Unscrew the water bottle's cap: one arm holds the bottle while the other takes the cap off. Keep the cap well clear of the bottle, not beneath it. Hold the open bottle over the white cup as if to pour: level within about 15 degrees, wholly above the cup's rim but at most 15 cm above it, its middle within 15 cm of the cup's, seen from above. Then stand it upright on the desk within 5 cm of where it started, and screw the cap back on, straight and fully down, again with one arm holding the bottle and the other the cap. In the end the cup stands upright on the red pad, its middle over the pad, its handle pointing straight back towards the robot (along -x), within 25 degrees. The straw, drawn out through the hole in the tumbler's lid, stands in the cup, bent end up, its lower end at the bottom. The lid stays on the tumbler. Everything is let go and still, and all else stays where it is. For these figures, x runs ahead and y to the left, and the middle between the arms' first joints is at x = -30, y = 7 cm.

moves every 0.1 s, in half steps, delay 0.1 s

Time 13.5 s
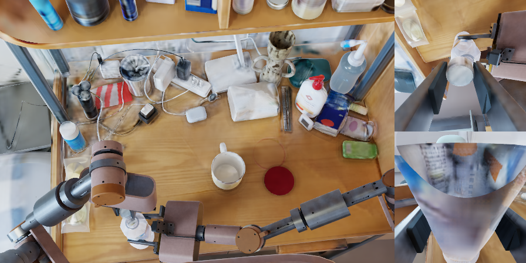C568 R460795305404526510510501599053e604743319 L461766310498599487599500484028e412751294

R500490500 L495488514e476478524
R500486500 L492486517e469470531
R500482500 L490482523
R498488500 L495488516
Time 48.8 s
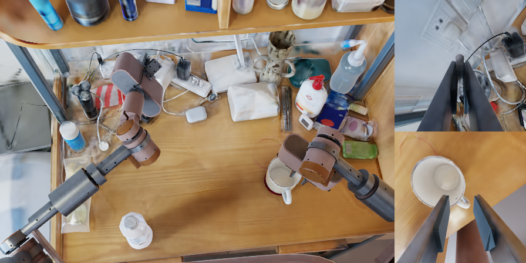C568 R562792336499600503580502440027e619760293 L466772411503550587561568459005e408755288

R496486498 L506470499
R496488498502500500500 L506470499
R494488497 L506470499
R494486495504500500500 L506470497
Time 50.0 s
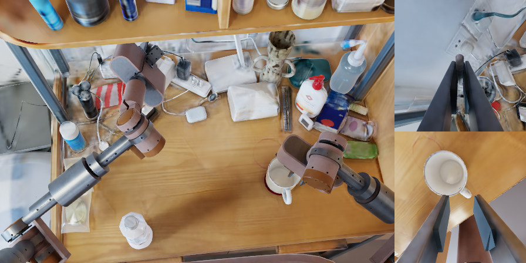C568 R560784334497600507580506440027e616760294 L469755409503550587561568459005e410751294

R496490498e488504495 L504478498
R494484497504500502500e484504495 L505484492501506508500
R493476493 L503488486500510516500
R491476493504500502500 L503488484500510516500
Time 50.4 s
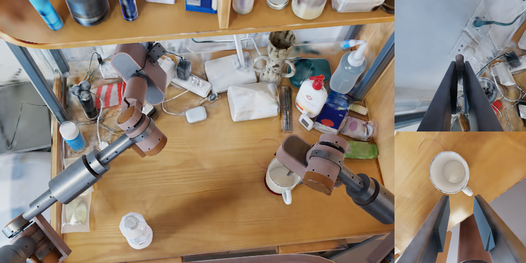C568 R559780333496600509580508441027e613760295 L470751408504550587555571457005e410749296

R490478495 L503488486501508514500
R492480495504500500500 L503490486501508514500
R494480495 L503492488501508512500
R494482495504500502500 L503492490501508512500
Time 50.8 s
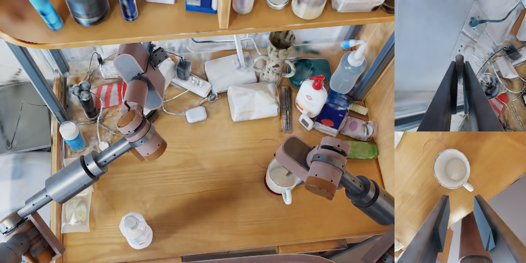C568 R557776332496599511580510440027e611760295 L471749405504550587545577454005e408748297

R494484497 L501492490501506510500e509506493
R494486495 L501492492501504508500e513510489
R494488497502500500500 L503496492499504508500
R496490498 L503496494499504506500
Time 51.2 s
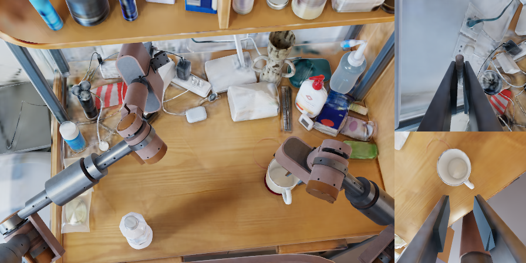C568 R556773331495599513580512441027e609759296 L471748403503550587537580452005e408749297

R498490498 L501496494499504506500
R496490498502500500500 L501496494501504506500e509508491
R496492498 L501496494501504506500e513510489
R498494498 L503498494
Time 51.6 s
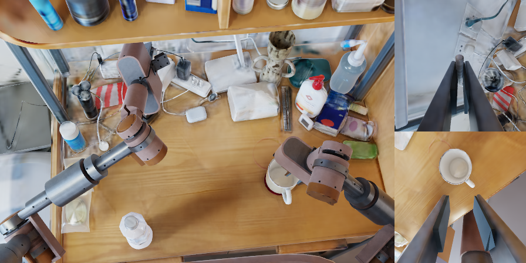C568 R556771331494599514580513441027e607759297 L472747402504550587531582452005e409749296

R498494500502500500500e505496509 L500496496500502504500
R498492500e507496509 L500498496499502506500
R496492498 L500500496500502504500
R498496498 L502496496502502504500
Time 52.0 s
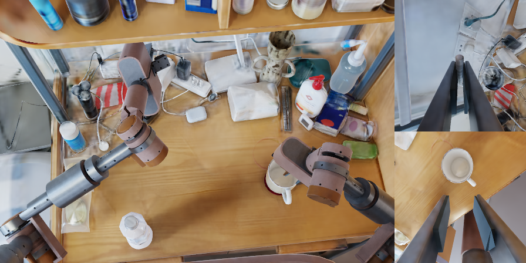C568 R555769331494599515579514441027e607758298 L472746401503550586529582451005e410749296

R498496498502500500500 L502496496e511508491
R498496500 L500498498500502504500e511508491
R498496500 L500498498
R498496500 L500498496500502502500
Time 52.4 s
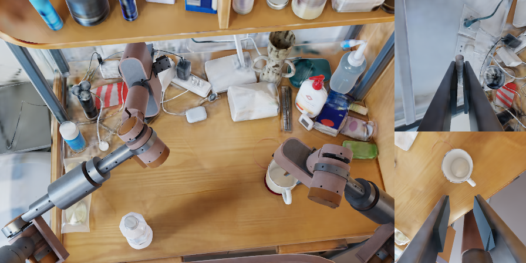C568 R555769330494599515579514441027e607758298 L472746401503550587526583451005e410750295

R498496498 L500498496
R500494498502500502500 L500498498500502504500
R500494500 L502498498
R498496500 L502500496500502504500e507506493
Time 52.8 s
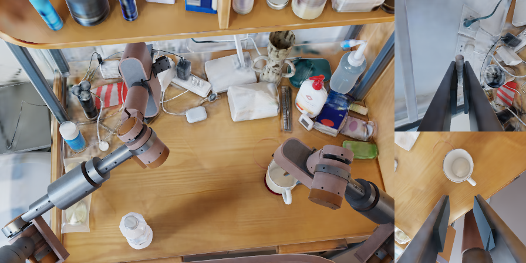C568 R554768330493598516580515441027e606758299 L472745400503550586524584451005e411750295

R498496498 L500498496e507508493
Re507494511 L500498498500502502500
Re509494509
hold
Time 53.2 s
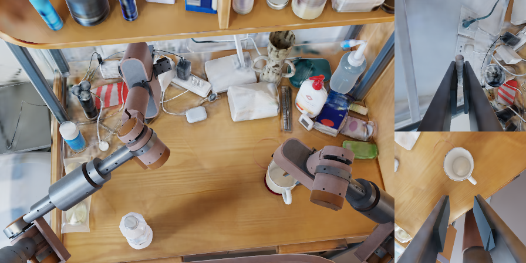C568 R554767330493598516579515441027e606758299 L472745399504550586521584450005e411750295

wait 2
L502502498e498502498
L511508495500506502500e498504496
L521518490497514506500e495506493
L532528485495520510500e495506491
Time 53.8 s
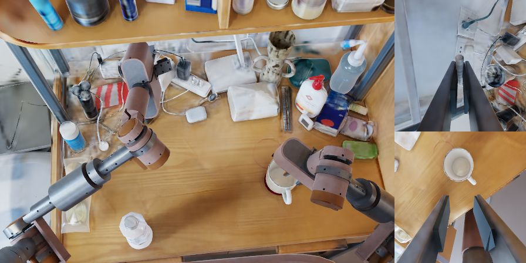C568 R554767330493598516579515441027e606757300 L474746399506551586517584449005e411751294

L540536478493526511500e495508489
L549542470493532513500e493510487
L556548463495536514500e491510485
L562552456495540514500e490512483
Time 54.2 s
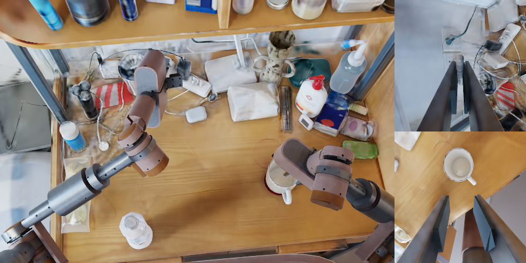C568 R554767330493598516579515441027e606757300 L484755393520556580496583444005e409752292

L567554448495544516500e492512483
L570554440495546514500e492512483
L573554431497548512500e490514479
L574552423499552510500e488514477
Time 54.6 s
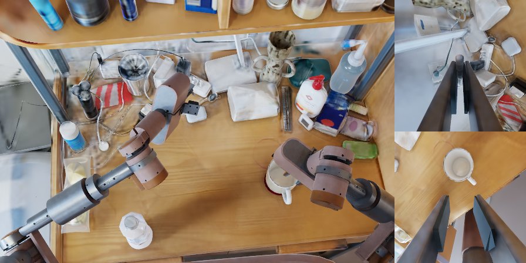C568 R554767330493598516579515441027e606757300 L499766381540561568467579448005e407755288

L574548417501554508500e488514477
L573542410504552504500e488514477
L569538406506550503500e486514475
L565532402506550501500e486512475
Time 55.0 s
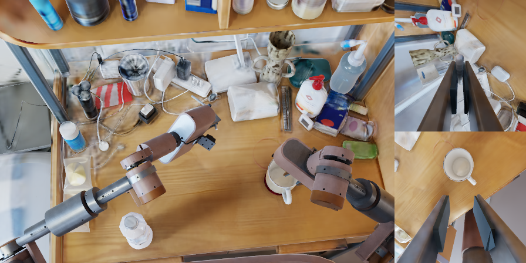C568 R554767330493598516579515441027e606757300 L515775362560562550445578470005e405758283

L562524401508548497500e488512475
L557516403509546493500e487512473
L553512403511542491500e486512475
L547506408511538487500e486512475
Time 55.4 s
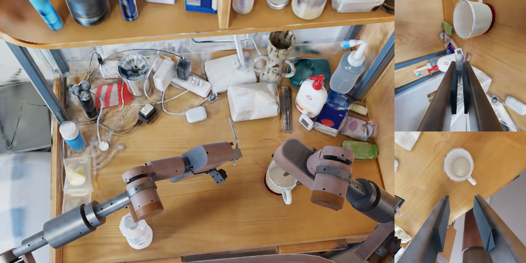C568 R554767330493598516579515441027e606757300 L528778342577556531442581497005e402760278

L540502411511534487500e488510475
L534496419511530487500e490510477
L529492424511526487500e490508479
L526492432509522487500e490506481
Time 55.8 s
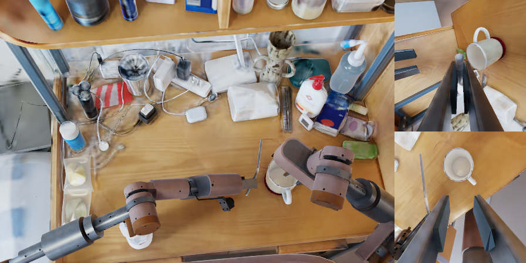C568 R554767330493598516579515441027e606757300 L535778324587546516451585519005e400762273

L522490442509520487500e492506483
L517490451509516487500e494506483
L512490459507510489500e493504485
L509492467505508492500e495504489
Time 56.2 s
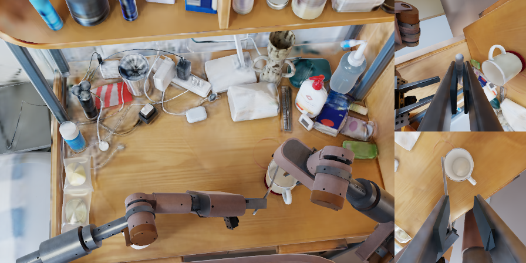C568 R554767330493598516579515441027e606757300 L539775314593537508462587531005e399763270

L506494476503506494500e499502494
L503498488e498502496
L500500496e500500498
L500500498
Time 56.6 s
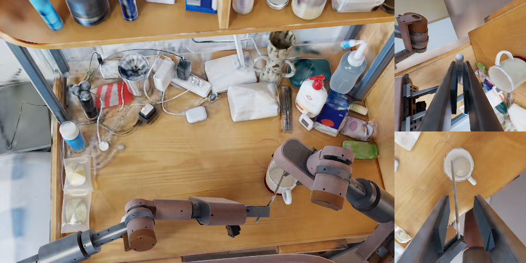C568 R554767330493598516579515441027e606757300 L540775311594534506465588533005e398764270

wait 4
L501510508492502501500
L502518516484504504500
L504520520481504506500e529502511
L503510514490502503500e536514479
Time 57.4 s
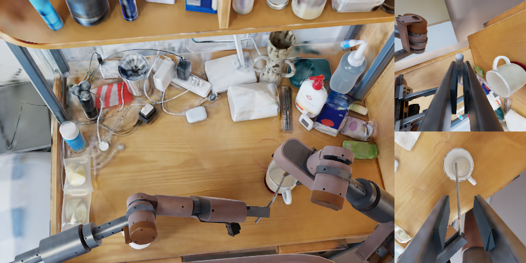C568 R554767330493598516579515441027e606757300 L540777313593537501464590526005e399763272

L505508513488500503500
L504516516483500506500
L504520520481502506500e542504502
L504514516487502505500e544510486
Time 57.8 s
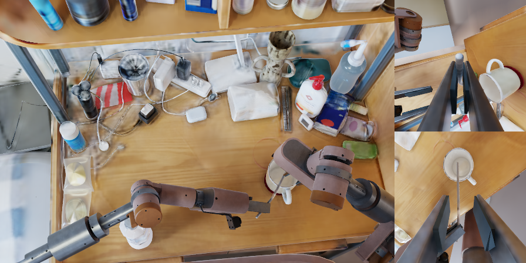C568 R554767330493598516579515441027e606757300 L541780316591541495461590517005e405764272

L506510517486500503500
L508516519485500505500
L508520521483500506500
L506516519485500507500e531494515
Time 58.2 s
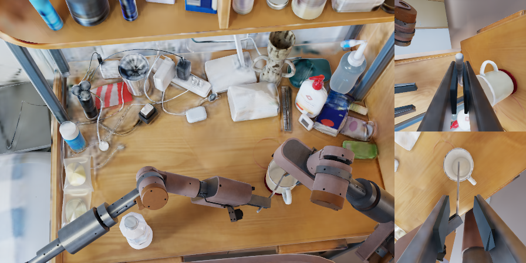C568 R554767330493598516579515441027e607757300 L543784319590543491458590507005e412763274

L508516519487500507500e533494513
L510518519487500507500
L510518519485502507500
L508516517487502507500
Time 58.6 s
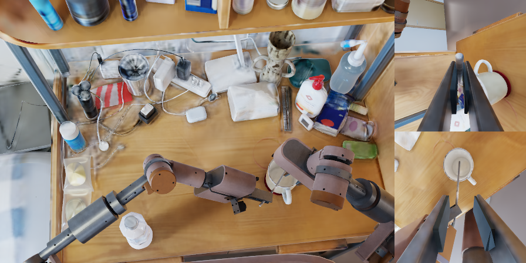C568 R554767330493598516579515441027e607757300 L544788322587546485453588498005e418761278

L510516517489500507500
L510516517489500507500
L505508511494500503532
L502502504498500500532
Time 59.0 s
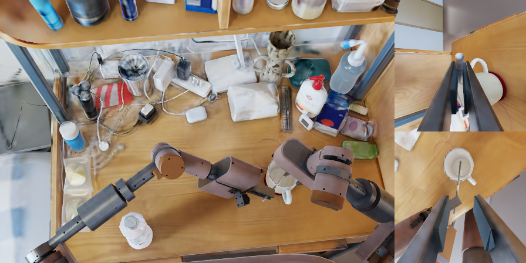C568 R554767330493598516579515441027e607757300 L546791325585549482449586493014e421759282

L500500500500500500514
hold
hold
hold
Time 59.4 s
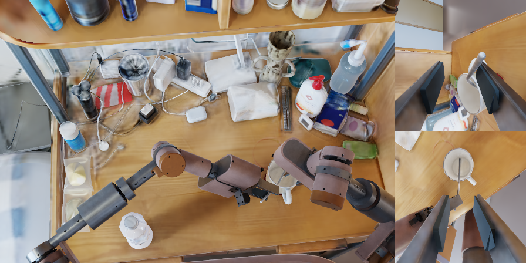C568 R554767330493598516579515441027e607757300 L546791325586549482450586492037e421759283

L490494503
L482488504
L477486506e471494511
L475484506e469494513
L473484508
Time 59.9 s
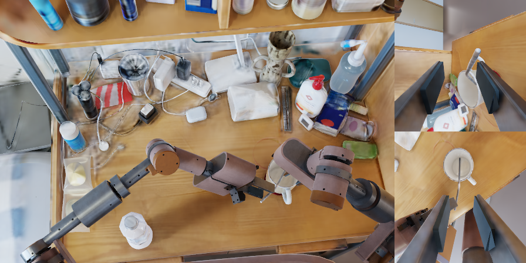C568 R554767330493598516579515441027e607757300 L542788327586549482449586492037e418758284

L475486506
L484490504
L488484503
L490478503
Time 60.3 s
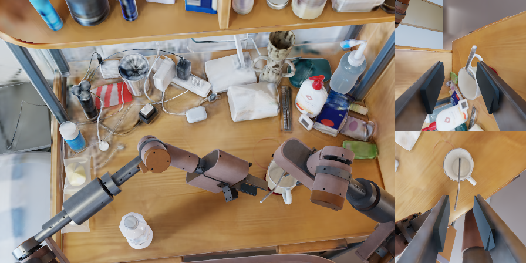C568 R554767330493598516579515441027e607757300 L538785327585549482449586492037e414757285

L488474503
L488474503
L488474503
L488474503
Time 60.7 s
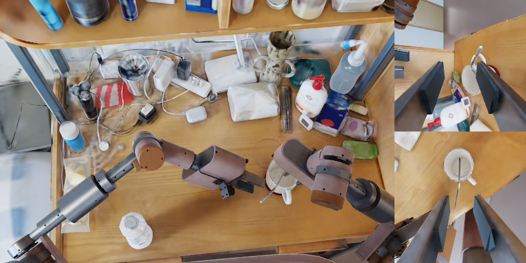C568 R554767330493598516579515441027e607757300 L536780328585549482449586492037e412757286

L492480501
L496492502
hold
hold
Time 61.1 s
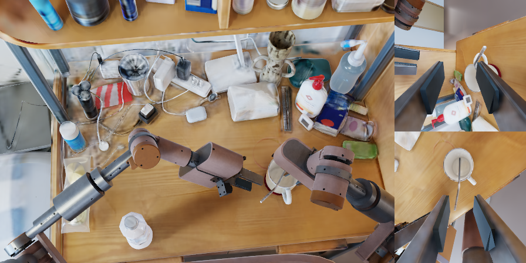C568 R554767330493598516579515441027e607757300 L535777328585549482449586492037e411756287

hold
R500500500500500500540
R500500500500500500540
R500500500500500500531
R500500500500500500511
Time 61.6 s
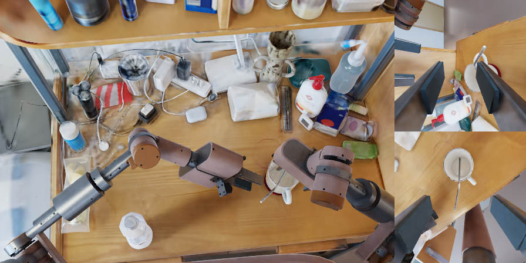C568 R554767330493598516579515441075e607757300 L534777328585549482449586492037e411756287

hold
hold
hold
hold
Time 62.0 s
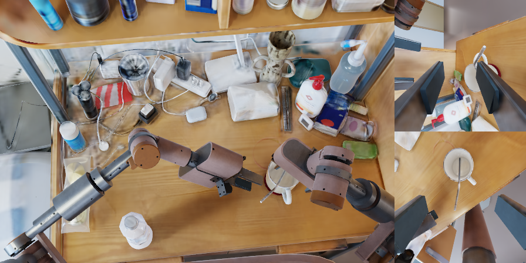C568 R554767330493598516579515441078e607757300 L534777328585549482449586492037e411756287

hold
hold
hold
hold
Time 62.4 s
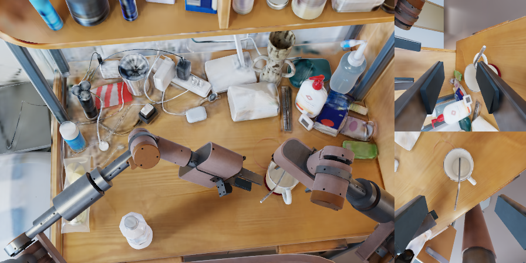C568 R554767330493598516579515441078e607757300 L534777328585549482449586492037e411756287

hold
hold
hold
hold
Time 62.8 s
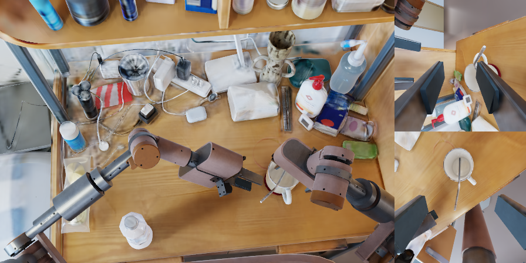C568 R554767330493598516579515441078e607757300 L534777328585549482449586492037e411756287

hold
hold
hold
hold
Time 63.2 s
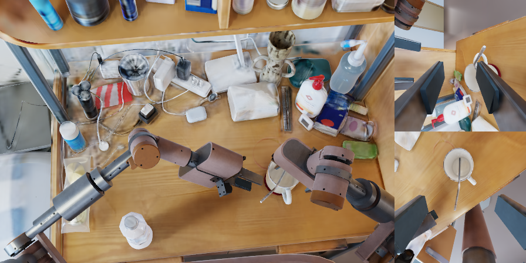C568 R554767330493598516579515441078e607757300 L534777328585549482449586492037e411756287

done
